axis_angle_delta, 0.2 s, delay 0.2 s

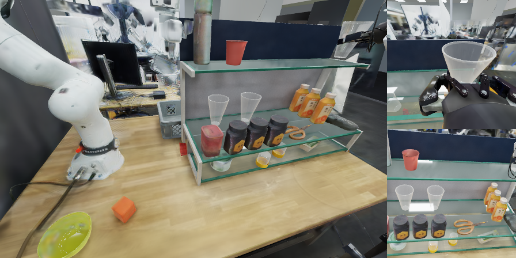R 750 -319 511, 95 -7 -31, -7 -100 1, 74. Camera 180 577 537, 80 -25 -55, -28 -96 3

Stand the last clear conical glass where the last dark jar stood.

position: -12.0 6.1 -0.5; rotation: 0.17 0.04 0.98 4.0; gripper: 3.4
